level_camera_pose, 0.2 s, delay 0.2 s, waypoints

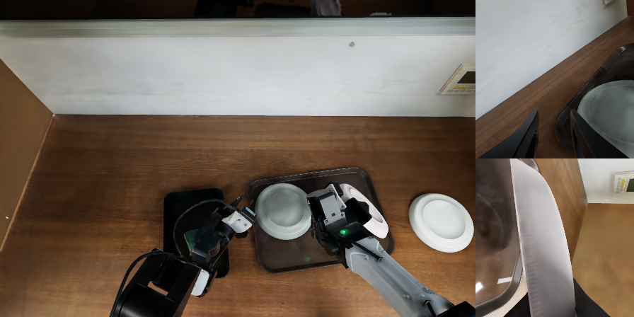R 315 786 277, 70 47 54, 39 -88 26, 16. L 6 803 305, 55 9 83, 76 37 -54, 29. Camera 933, -2 88 48, 100 2 0
R579697319570547554539412526016 L502701326555509583576537446029

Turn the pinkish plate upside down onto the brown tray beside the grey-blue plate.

R581694318575538555530407522000 L499700326557509582574538445028
